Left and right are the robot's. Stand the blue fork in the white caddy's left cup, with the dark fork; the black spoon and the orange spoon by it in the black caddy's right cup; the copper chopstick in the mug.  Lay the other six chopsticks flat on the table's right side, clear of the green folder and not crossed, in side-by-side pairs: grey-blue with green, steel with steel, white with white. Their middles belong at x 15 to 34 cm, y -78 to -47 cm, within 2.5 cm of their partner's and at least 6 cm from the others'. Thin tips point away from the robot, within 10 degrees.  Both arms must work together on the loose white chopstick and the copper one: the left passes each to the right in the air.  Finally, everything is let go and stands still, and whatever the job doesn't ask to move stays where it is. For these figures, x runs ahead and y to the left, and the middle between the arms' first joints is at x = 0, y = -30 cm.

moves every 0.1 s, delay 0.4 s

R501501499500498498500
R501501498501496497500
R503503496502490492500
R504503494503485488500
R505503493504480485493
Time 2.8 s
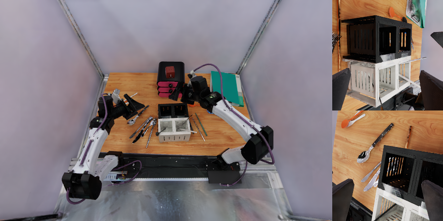C559 R511674377442554561577560520083 L461679364559543569559419500084

R507500493505477484493
R508499492505476483492
R508500491505475483500
R508502489505474482494
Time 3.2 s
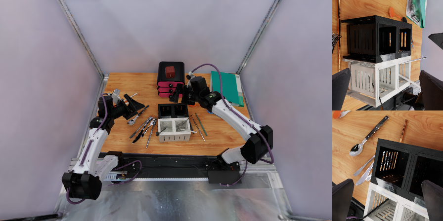C559 R512677376442559556580554526083 L461679364559543569559419500084

R509504489504474482500
R510504488504474482494
R510503488504474482500
R509503487504474482494
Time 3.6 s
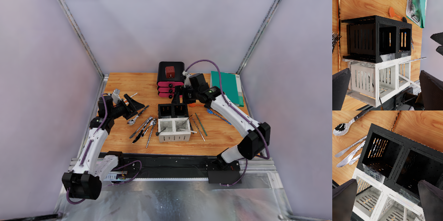C559 R514678374441567546580540544074 L461679364559543569559419500084

R508503487504474482500
R509504487504474482495
R508504486504473482500
R509504486504473482494
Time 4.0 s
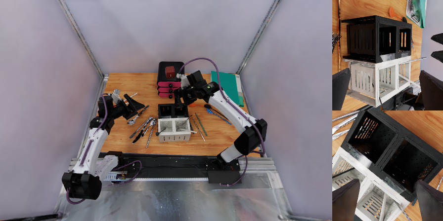C559 R517680372445576536574524562068 L461679364559543569559419500084

R509504487504474481500
R510504488504474481494
R510504488504475481500
R511504488504475481495
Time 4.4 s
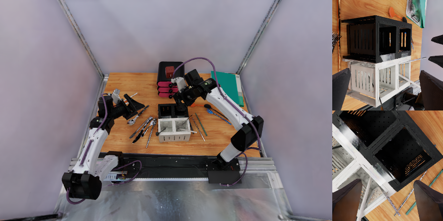C559 R519682369451583526561511578062 L461679364559543569559419500084

R512503489504475480500
R512503489504475480494
R512503490504475480500
R512503490503475480494
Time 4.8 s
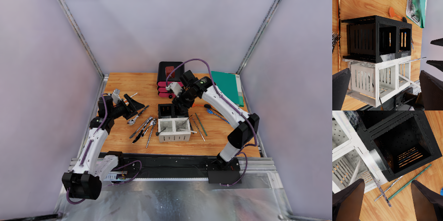C559 R521684366461590519542500591056 L461679364559543569559419500084

R512502490503475481500
R512502491504475481494
R513502490504475481500
R513503490503475480494
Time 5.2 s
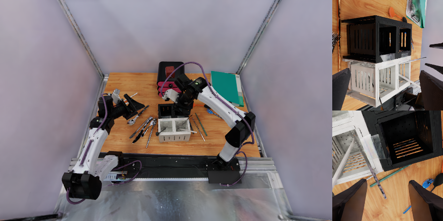C559 R523686363473595514520491598050 L461679364559543569559419500084

R514505489503475479500
R516507489502476478495
R517509489502476477500
R517509489502476477494
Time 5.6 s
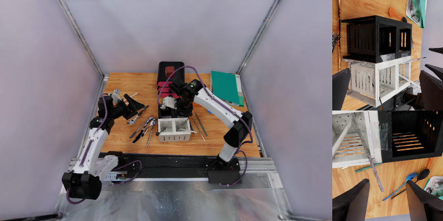C559 R525687361485598514496485599044 L461679364559543569559419500084

R517509490502476477500
R516513494502481481500
R516514497501486486500
R514514500501490490500
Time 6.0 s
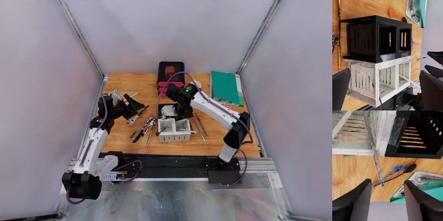C559 R527688358498599516471484594038 L461679364559543569559419500084

R510511502502492494500
R506504502503494497500
R505502502503496498500
R504500502502497499500
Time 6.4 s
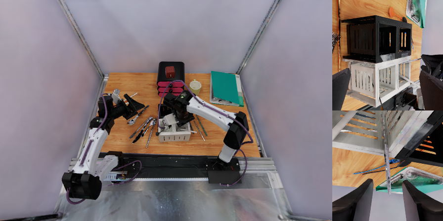C559 R530694356512598517453490588035 L461679364559543569559419500084

R505501501
R506502501
R507504501
R506501500
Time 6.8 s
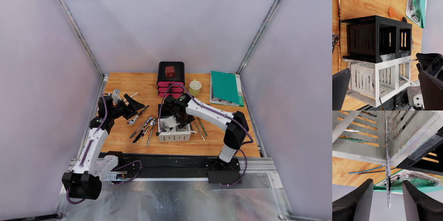C559 R531698357514597519449491586035 L461679364559543569559419500084

R506499500
R506495500
R506495499
R507495499
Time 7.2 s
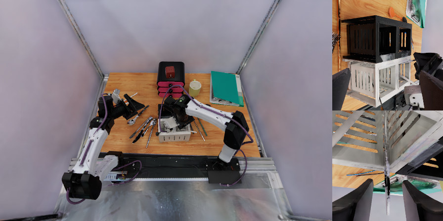C559 R531700357514597519448491585035 L461679364559543569559419500084

R507495498
R507495498
R506496499
R505498499
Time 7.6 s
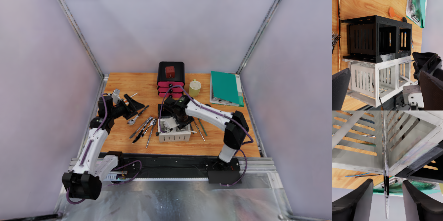C559 R530701358514597519448491585035 L461679364559543569559419500084

R504500499
R503501499
R502501499
hold
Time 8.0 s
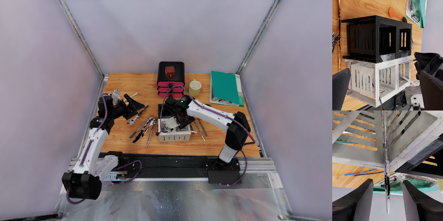C559 R531700358513597521447489584035 L461679364559543569559419500084

hold
hold
hold
R499501501500500500491
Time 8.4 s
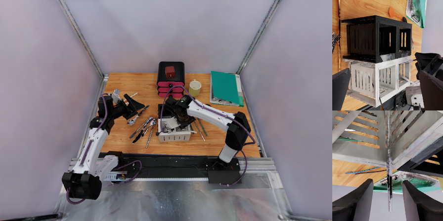C559 R532699357514597520447490584035 L461679364559543569559419500084

R499501502500500500491
R499501502500500500467
R499501502500500500473
R498501501500500500484
R498501501
R498501501
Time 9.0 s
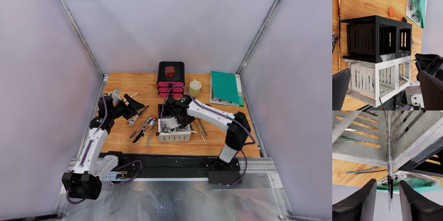C559 R532700357515597520447491584021 L461679364559543569559419500084

R498501501
R498501501
R498501501
R498501501
